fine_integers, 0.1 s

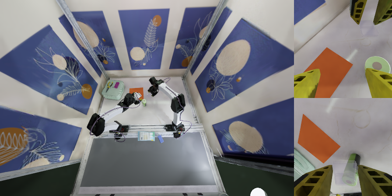R 358 -53 143, 16 31 -94, -71 -63 -33, 38. L 315 84 156, 71 -53 -47, -69 -65 -31, 69. Camera -166 -16 942, 51 1 -86, -2 -100 -2
35829,-5268,14298,-25530,11180,-358,3831,31453,8442,15579,22645,-12341,15255,6874

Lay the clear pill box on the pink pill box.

35219,-4196,17243,-24751,11345,-1291,0,29781,5201,17358,21567,-13321,16470,6996
